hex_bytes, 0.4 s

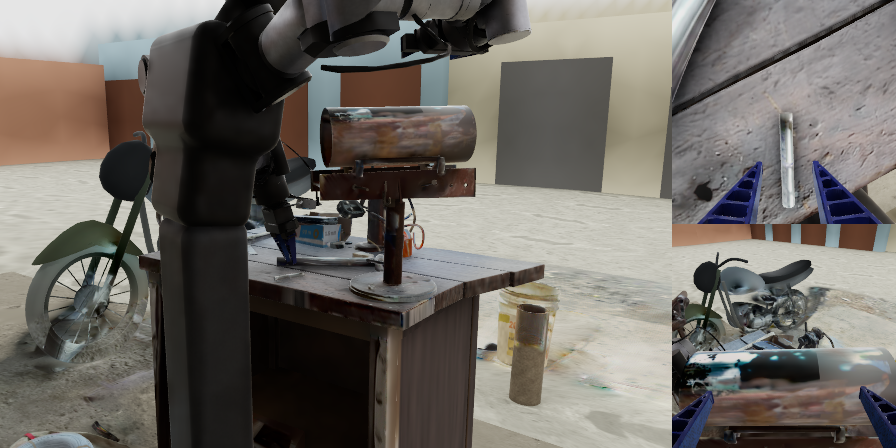R 184 -115 1200, -26 14 96, 96 0 26, 103. L -114 367 1444, 31 95 4, 48 -12 -87, 37. Camera 417, 0 19 98, 100 0 0

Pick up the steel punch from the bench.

7FB8018017FA80080500080C7FD8FE7FB80C7E8BE1
